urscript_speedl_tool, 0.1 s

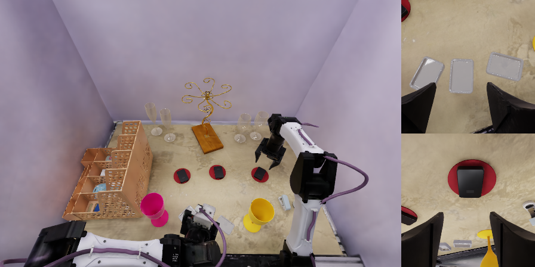R 311 725 461, 0 100 2, 82 2 -58, 63. L 7 715 189, 29 50 81, 94 2 -35, 70. Camera 814, 0 74 67, 100 0 0

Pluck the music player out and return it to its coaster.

speedl(in_tool([0.003, -0.003, 0.002, 0.00, 0.00, 0.00]), a=5) # right
rq_move(70) # right
speedl(in_tool([0.000, 0.000, 0.000, 0.00, 0.00, 0.00]), a=5) # left
rq_move(50) # left
